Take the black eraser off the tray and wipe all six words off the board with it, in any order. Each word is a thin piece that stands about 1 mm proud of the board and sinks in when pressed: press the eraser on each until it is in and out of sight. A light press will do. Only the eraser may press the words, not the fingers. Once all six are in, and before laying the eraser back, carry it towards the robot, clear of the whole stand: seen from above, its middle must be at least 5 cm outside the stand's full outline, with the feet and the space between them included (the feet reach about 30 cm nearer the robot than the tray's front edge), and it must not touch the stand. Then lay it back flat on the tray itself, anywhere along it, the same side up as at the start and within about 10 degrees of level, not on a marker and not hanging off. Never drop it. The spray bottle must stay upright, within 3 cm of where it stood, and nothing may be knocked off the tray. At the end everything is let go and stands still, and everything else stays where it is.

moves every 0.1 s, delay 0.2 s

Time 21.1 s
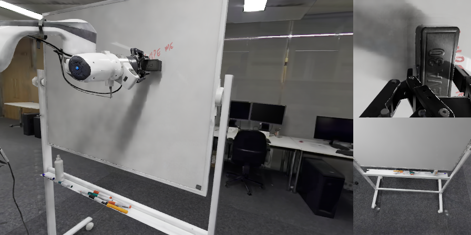C510 R470472454543485589492401487052e343506349

R531471515
R527489518
R522496518
R518497517
R515495516
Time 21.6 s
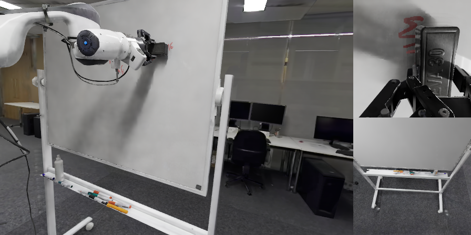C510 R477458456543485589492401487052e351505355

R518492510
R522490504
R526489499
R530488496
R514498504
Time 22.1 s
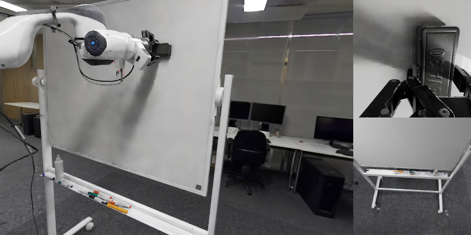C510 R481456458543485589492401487052e354505358

R496507513
R491509515
R479515519
R469520524
R466522525
